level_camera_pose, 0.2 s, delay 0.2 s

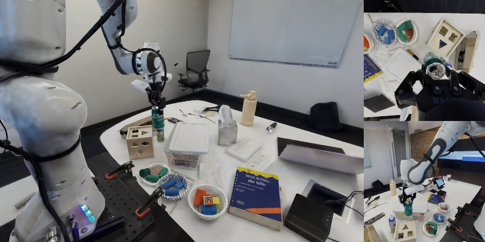R -140 377 873, 1 100 2, -62 -1 78, 64. Camera 646, -1 45 89, 100 2 0
R465594468501600502438499578064

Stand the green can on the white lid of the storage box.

R481597470500600500438500578064
